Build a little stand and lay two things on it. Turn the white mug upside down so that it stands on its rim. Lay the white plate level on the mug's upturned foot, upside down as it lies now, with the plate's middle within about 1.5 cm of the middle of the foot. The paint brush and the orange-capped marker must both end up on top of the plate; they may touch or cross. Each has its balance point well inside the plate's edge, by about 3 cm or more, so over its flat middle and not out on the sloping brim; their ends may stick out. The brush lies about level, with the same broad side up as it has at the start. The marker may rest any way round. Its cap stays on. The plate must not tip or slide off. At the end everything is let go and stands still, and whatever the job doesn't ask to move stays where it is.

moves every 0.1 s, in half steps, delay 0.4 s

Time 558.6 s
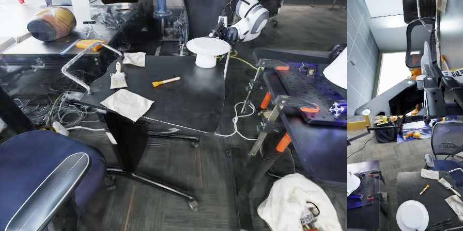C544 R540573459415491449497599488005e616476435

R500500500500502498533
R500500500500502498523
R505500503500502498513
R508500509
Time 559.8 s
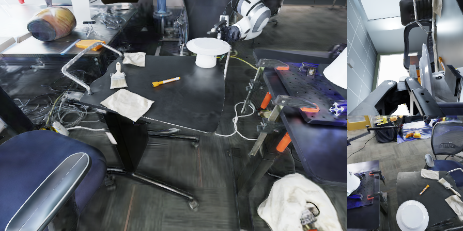C544 R542573463414494450500599488040e617476435

R368442491577478486540
R357442463583468485540
R368452430581454487537
R382462411577442490527
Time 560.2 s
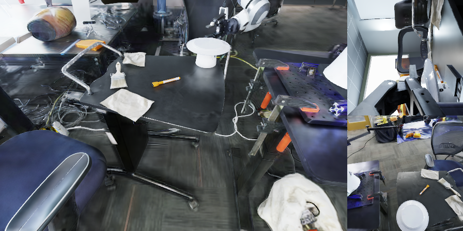C544 R540569473414502450502600500040e615474435

R401478400574432493518
R411490398570426495508
R417498399567422498500
R416502403565418502500
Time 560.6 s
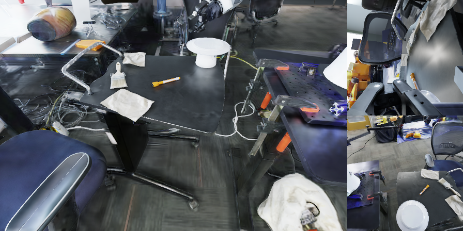C544 R517561470424529441505592538067e601460429

R415506410564416505500
R412510416562414507500
R411514421561412511500
R409520425559410512500
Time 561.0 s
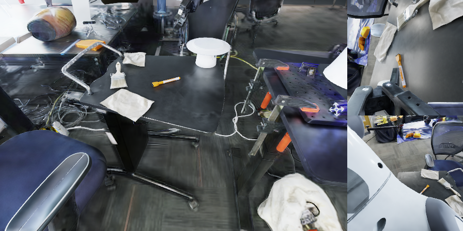C544 R501559454451554431489574566080e586451419

R410526427555410514500
R408530429554410517500
R408538431550408517500
R407546433548406518500
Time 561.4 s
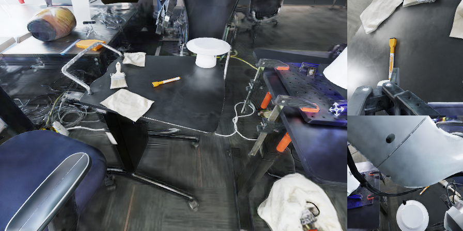C544 R486561439479574436456551574080e574449408

R405554436548406518500
R404560438546406520500
R404564438544406520500
R404564440544406519500
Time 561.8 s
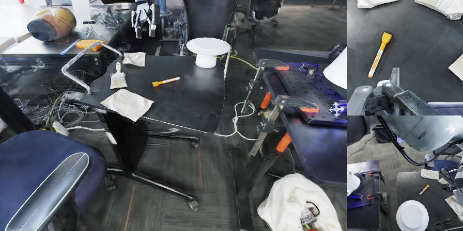C544 R472563425499589455423528557080e563450397

R416560450538414518500
R424554459533422514500
R443542478524442510500
R460532493518458507500
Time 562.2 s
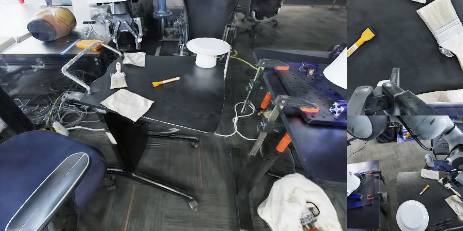C544 R458570412505598479403510521080e555454385

R475522509511474504500
R486516515507484503500
R493512518504490501500
R497510515502492500500
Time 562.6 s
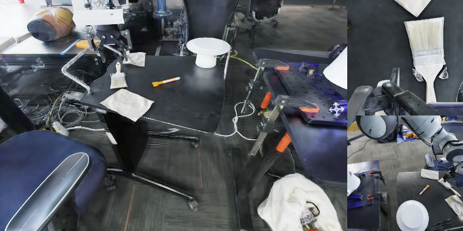C544 R447576403503600496401502487080e550459377

R498512511502492500500
R497512509502492500500
R499512506
R499510504
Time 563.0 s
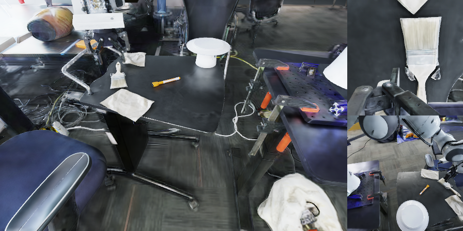C544 R445577403501600500402501480080e549461375

R498504502
hold
hold
hold
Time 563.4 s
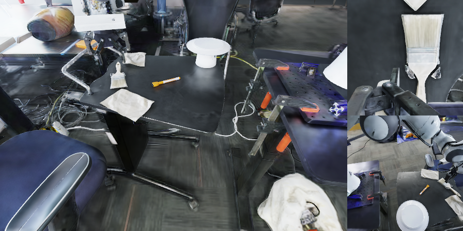C544 R445578404501600500403501478080e549462376

hold
hold
hold
R504506499
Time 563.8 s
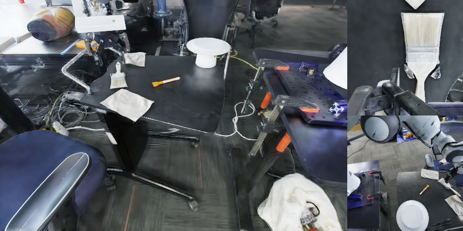C544 R444579404501600501403501477080e549463376

R504514501
R505532503
R507548503
R503564504
R501572504
R497564505
R492554503
R491534504
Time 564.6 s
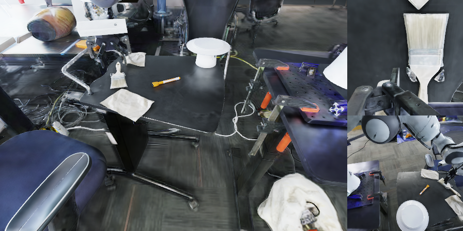C544 R446582404502600501403502477080e548464376

R491520504
R491508504
R492502501
R492500501
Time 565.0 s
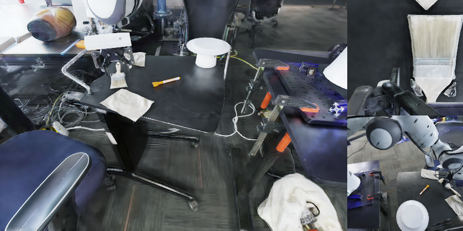C544 R447592405502600501403502477080e548470376

R494502501
R496502501
R498504500
hold
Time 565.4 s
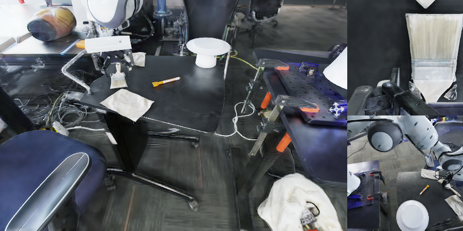C544 R446593405502600501403502477080e547472376

hold
hold
hold
hold
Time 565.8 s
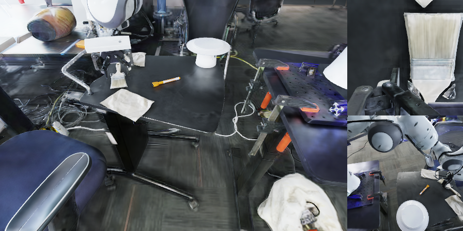C544 R446593405502600501403502477080e547473376

R500498500498500500460
R500500500498500500460
R500500500498500500460
R500500500498500500460
R502500500498500500460
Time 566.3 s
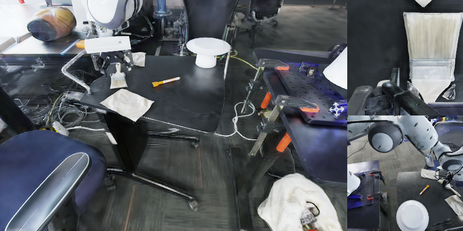C544 R445594405501600501403501477078e547473376

R502500500498500500460
R502500500498500500460
R502500500498500500460
hold
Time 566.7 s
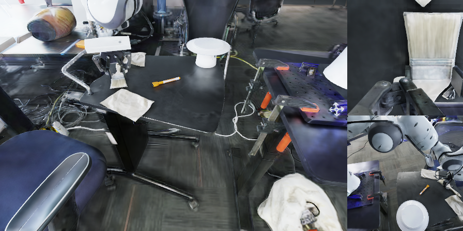C544 R445594405501600501403501476051e547473376

hold
R501500496
R501500496
R501492496
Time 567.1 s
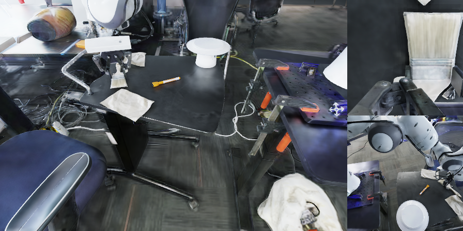C544 R445594405501600501403501476051e547473376

R501484496
R501460496
R503436495
R521408502500494500490
R542390509500490498490
R585390519499480496490
R619394529499472496490
R655408539499462496490
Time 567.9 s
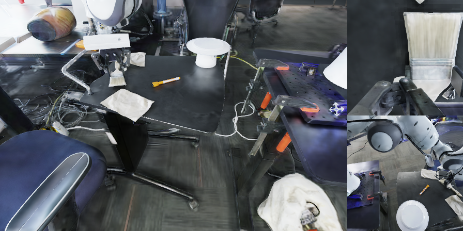C544 R444591406500600501403500476051e548471377

R683418544499456494490
R699422545501450496490
R705422544503448495490
R705424542504444497490
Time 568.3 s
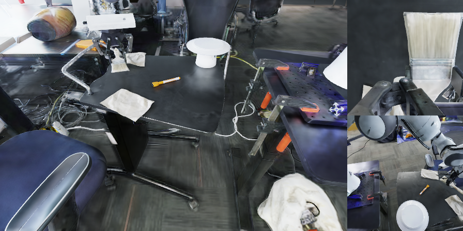C544 R450578411499600500406499467051e552456379

R702426541504442497490
R700436541504436497490
R698446541504430499490
R695460544504424499490
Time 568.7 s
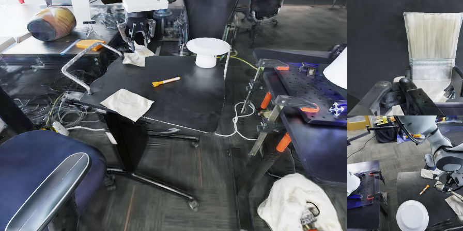C544 R472569421499600499416499446051e563438384

R693470545504418499490
R689476547506414499490
R685478548506412501490
R666488541506420501490
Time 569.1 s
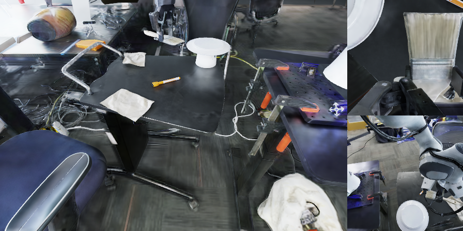C544 R498563430500600498437498422051e578424388

R646496535506428501490
R609508521506444499490
R577518511506458499490
R543522500504474499490
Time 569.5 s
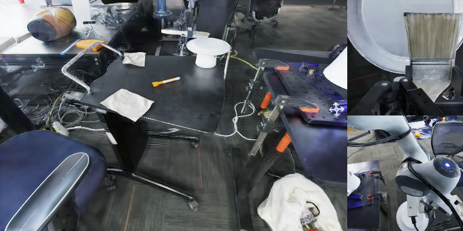C544 R524562440500600498474498403051e591416391

R519524494504484499490
R507522495504492499490
R504520497504494499490
R504512501
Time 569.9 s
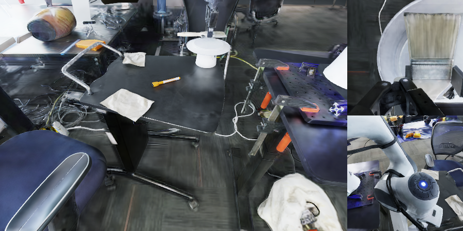C544 R540565445500600499500499400051e598415394

R505508503
R503502506
R503500506
R503498506
